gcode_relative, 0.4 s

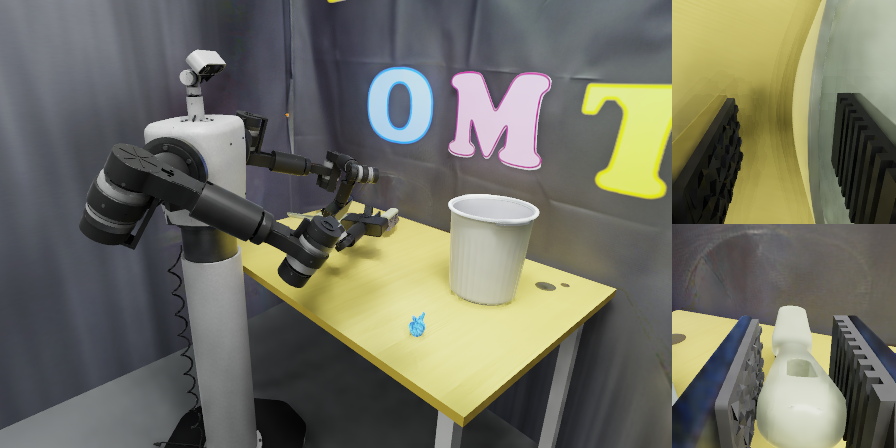R 493 305 132, 32 95 3, 95 -32 1, 22. L 320 379 43, -32 36 -88, 43 88 21, 30. Camera 504 -1153 627, -10 93 -34, 99 10 0

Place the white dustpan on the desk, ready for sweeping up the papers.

T1 G91 G1 X0.0 Y0.0 Z0.0 A0.0 B0.0 C0.0 S0.0
T2 G91 G1 X-0.5 Y-1.1 Z-1.9 A-4.9 B-11.5 C-2.3 S30.0
